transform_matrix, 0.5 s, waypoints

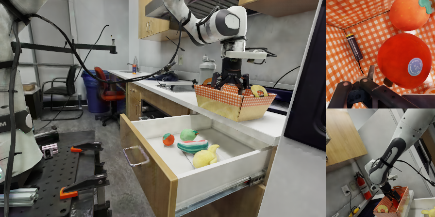R 720 25 258, -5 -17 -99, -96 29 -1, 89. Camera 220 -471 388, 37 89 -27, 93 -37 5
matrix: -0.287 -0.957 -0.045 0.720 -0.942 0.290 -0.166 0.025 0.172 -0.005 -0.985 0.258; gripper: 0.089

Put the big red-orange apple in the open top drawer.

matrix: -0.269 -0.962 -0.047 0.722 -0.948 0.273 -0.163 0.019 0.169 0.001 -0.986 0.238; gripper: 0.085
